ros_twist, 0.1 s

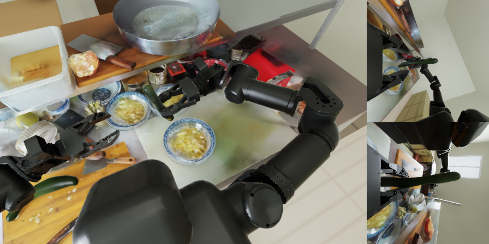R 398 -161 266, -6 98 -20, 99 8 12, 32. L 375 1 307, 8 -99 10, -94 -11 -33, 54. Camera -20 -46 819, 50 -24 -83, -44 -90 0

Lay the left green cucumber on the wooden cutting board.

right_twist: {linear: {x: -0.008, y: 0.210, z: 0.026}, angular: {x: 0.75, y: -0.19, z: 0.01}}
right_gripper: {position: 0.000}
left_twist: {linear: {x: 0.002, y: -0.049, z: 0.013}, angular: {x: -0.05, y: 0.00, z: 0.00}}
left_gripper: {position: 0.054}
